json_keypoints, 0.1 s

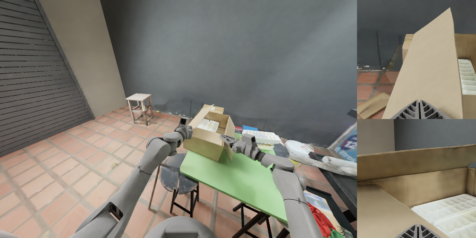R 627 -300 178, 86 48 -16, 49 -87 0, 0. L 660 -64 234, 86 -36 -35, -39 -92 0, 0. Base. Camera 43 23 665, 86 0 -50, 0 -100 0
{"right": {"points": [523.5, -358.1, 197.4, 622.0, -291.7, 177.6, 631.7, -309.2, 177.7]}, "left": {"points": [556.2, -20.6, 275.8, 656.0, -73.3, 233.9, 663.8, -54.8, 234.0]}, "base": [0.0, 0.0, 0.000]}

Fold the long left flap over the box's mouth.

{"right": {"points": [522.5, -359.8, 194.4, 621.1, -293.8, 173.8, 630.8, -311.3, 173.8]}, "left": {"points": [554.7, -23.0, 267.3, 652.8, -78.1, 224.4, 661.0, -59.9, 224.4]}}
